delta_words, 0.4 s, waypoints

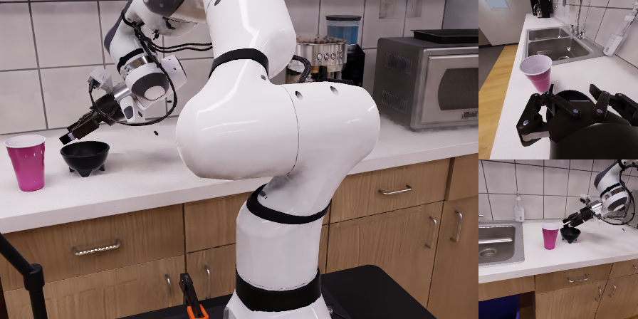R -442 382 1199, -87 49 -10, -12 0 99, 87. Camera 666, 0 35 94, 100 0 0

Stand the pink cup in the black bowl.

R right 1 down 9 near 92 ccw 6 tipleft 1 open 1
